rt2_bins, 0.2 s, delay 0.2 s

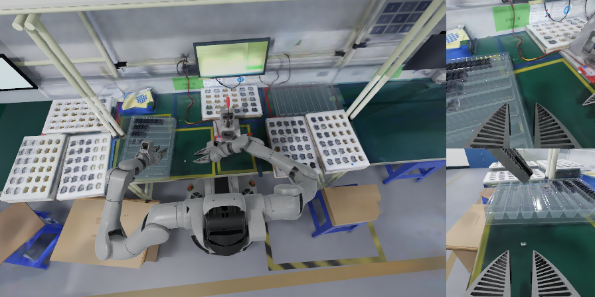R 419 135 59, 7 83 -55, 99 -10 -2, 35. L 451 317 145, 67 -25 -70, -34 -94 0, 41. Camera -167 9 1290, 46 -3 -89, -8 -100 -1

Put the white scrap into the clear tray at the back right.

0 128 137 119 128 128 130 179 128 128 128 128 128 128 165
